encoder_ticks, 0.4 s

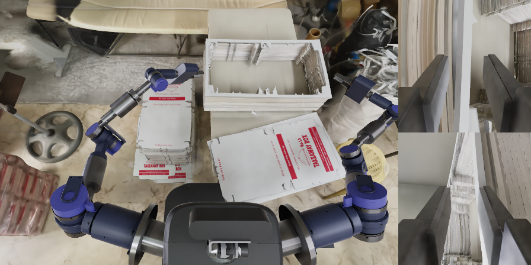R joints 132 -54 -14 -34 47 94 -17, 719 -673 186, 74 65 -17, -3 -22 -97, 19. L joints 28 71 -38 -66 -65 47 -59, 737 59 190, 42 -70 -58, 1 -63 77, 24. Camera -11 58 1212, 37 0 -93, 0 -100 -1
3552,1430,1892,1657,2578,3121,1850,19,2368,2852,1613,1295,1308,2579,1373,24

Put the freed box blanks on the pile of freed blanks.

3552,1430,1892,1656,2578,3121,1851,20,2368,2851,1613,1294,1308,2580,1373,26
